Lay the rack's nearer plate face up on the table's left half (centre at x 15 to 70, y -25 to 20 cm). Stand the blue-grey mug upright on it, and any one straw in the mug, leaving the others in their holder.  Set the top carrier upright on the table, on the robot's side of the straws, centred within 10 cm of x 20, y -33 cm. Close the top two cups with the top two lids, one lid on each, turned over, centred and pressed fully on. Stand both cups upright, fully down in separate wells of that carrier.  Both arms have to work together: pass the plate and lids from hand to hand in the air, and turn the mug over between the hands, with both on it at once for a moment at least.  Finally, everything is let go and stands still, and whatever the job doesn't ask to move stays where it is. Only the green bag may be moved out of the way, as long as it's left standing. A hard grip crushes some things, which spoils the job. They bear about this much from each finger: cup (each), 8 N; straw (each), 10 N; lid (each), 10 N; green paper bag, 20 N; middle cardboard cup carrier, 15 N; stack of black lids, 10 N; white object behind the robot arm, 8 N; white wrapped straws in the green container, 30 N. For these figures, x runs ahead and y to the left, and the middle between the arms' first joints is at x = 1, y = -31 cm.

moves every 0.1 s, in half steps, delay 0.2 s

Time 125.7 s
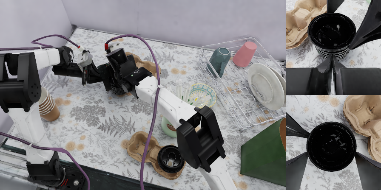C558 R476667370465564568590503544089 L465671374597523503502503400000

R494508501 L501504496
R494504501 L501504496
R494494501
R496484499
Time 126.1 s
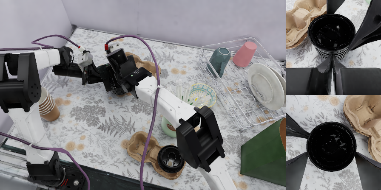C558 R476668370465565568590503544089 L465672373597523503502502400000

R498472499
R500466498
R501468498
R503474497
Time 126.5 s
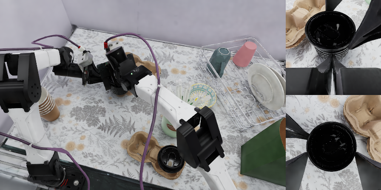C558 R476664370465565568590503544089 L465672373597523503503502400000

R503490497 L492500500
R503498497 L482500500
R502496500 L482500500
R500496502 L476500504
